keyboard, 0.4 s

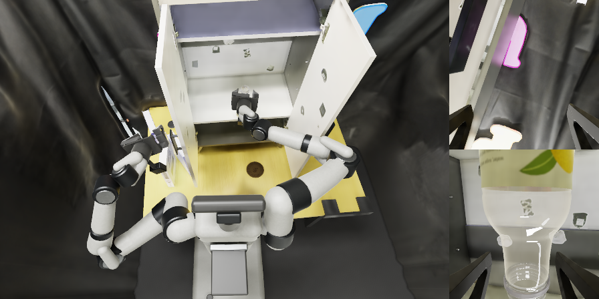R 82 820 722, 11 25 96, -99 0 11, 61. L -257 709 451, 0 37 93, -93 35 -14, 89. Camera 1321, -1 88 48, 100 1 0

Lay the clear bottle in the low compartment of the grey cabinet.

R> x16 L> x1
